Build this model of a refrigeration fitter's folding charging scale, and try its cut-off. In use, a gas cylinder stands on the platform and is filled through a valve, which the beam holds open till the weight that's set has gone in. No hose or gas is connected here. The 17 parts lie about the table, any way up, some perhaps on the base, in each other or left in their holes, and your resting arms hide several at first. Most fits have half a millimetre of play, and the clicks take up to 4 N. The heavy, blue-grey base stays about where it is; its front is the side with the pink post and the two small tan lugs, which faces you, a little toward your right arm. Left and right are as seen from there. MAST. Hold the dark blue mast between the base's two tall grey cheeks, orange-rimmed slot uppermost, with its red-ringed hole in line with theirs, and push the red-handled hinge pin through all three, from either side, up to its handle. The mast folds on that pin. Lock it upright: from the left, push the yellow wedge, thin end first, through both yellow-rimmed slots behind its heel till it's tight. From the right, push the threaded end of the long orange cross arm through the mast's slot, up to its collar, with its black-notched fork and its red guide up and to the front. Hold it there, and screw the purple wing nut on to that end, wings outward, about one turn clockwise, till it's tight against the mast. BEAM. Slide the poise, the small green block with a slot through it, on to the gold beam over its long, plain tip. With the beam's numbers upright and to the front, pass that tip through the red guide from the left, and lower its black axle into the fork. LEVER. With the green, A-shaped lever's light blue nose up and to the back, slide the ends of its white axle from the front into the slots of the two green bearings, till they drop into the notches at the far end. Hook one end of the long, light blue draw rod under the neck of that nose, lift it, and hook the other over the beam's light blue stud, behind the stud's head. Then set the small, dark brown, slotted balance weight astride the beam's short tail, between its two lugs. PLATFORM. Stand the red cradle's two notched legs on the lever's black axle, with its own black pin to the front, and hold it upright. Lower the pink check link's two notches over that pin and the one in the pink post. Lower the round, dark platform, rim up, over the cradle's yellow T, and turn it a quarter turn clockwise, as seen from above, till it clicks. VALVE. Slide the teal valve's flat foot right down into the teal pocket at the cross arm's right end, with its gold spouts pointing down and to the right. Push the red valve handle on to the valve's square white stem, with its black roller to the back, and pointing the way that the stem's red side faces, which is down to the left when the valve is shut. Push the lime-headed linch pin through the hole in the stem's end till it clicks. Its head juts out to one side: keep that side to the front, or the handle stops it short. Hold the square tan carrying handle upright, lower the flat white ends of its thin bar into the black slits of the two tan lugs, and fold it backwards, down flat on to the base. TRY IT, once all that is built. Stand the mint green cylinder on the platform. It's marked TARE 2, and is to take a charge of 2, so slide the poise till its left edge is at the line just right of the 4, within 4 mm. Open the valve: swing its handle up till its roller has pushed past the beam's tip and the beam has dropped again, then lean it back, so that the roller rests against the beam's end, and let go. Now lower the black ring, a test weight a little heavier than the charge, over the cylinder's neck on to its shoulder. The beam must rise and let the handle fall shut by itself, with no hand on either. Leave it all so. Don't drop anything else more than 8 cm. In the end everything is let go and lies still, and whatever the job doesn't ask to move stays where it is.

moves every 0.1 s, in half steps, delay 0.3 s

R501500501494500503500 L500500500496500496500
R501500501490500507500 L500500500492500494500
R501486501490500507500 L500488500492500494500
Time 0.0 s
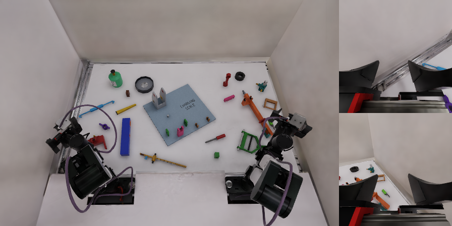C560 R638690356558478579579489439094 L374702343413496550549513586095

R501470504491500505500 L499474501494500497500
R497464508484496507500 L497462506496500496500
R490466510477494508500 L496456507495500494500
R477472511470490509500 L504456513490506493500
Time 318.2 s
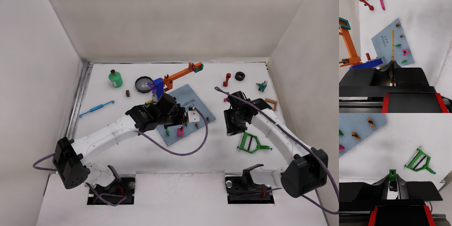C560 R571708344495597526600504504020 L513689353559568543516542411006

R472472552502540531490 L587424578538472464494
R472468554502540531490 L584432566532476467494
R471462563502542534490 L582434555529482470494
R472452578503548538490 L572428547526486470495
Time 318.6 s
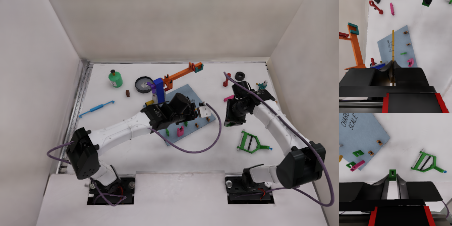C560 R568702353489595530596518479020 L525691362556562555526549417006

R476450583503552541490 L558428539523488472494
R478450581503552544490 L539424532521490472494
R478450584503552544490 L533418532522490471494
R482450589504550545490 L533420529521492472494
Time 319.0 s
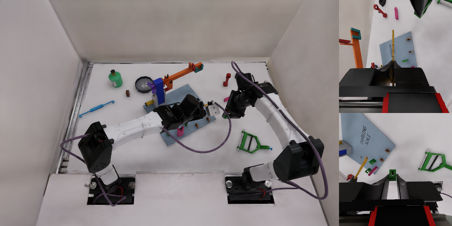C560 R566697361484593533588528463020 L531693365554560559530552420006

R485452592504548545490 L532422531522492474494
R490456589504546545490 L530426526521494475494
R492460585506542544490 L526440522516496479494
R490468568506530536490 L518462513510498485494
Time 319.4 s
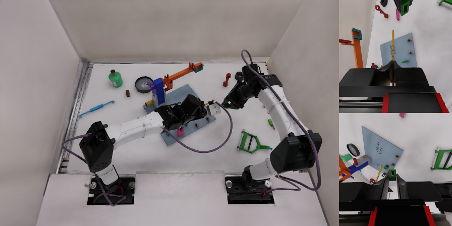C560 R565691371479590538571541443020 L532691366554558561532552421006

R488472560508526531490 L513478507506500489494
R490472556506522530490 L508488503504500493494
R491476549508518526490 L504494502
R490480545506514521490
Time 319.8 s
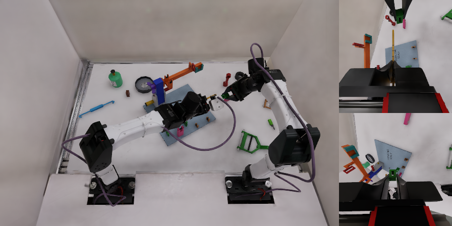C560 R566687381474586543551551430020 L535684369557549566539555426006

R486482538508510520490 L497504497
R479488528507506516490 L497506497
R478492521507504513490 L497506497
R480494516507502510490 L497506497
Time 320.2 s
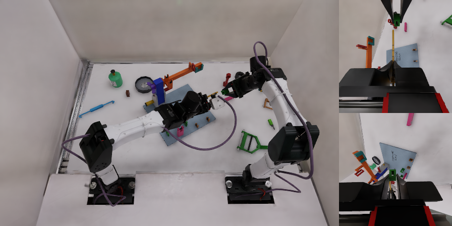C560 R566686384472585545542553427020 L536682369558546567540555427006

R478498512505500509490 L497506497
R476500506504500507490 L497506497
R472502502504498507490 L497506497
R470502498504498507490 L497506497
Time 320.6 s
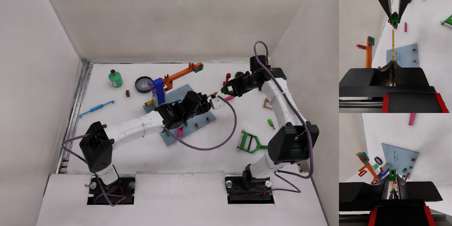C560 R566685385471584547539555426020 L536682369558546567540555427006

R476500501504498507490 L497506497
R483494505505500506490 L497506497
R487488507508500506490 L497506497
R488488508508500506490 L497506497
